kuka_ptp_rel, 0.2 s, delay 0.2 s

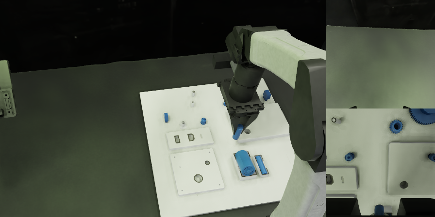R joints -3 102 76 -60 -1 -1, 292 -263 79, 6 1 -100, -3 -100 -1, 13. L joints 1 74 70 -42 0 0, 332 253 215, 70 1 -72, 1 -100 0, 73. Camera -107 12 714, 61 -14 -78, -20 -98 2

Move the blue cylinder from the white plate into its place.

R: PTP_REL {A1 4.36, A2 -4.58, A3 -5.11, A4 2.88, A5 0.13, A6 0.36}
R: GRIP(0.0)
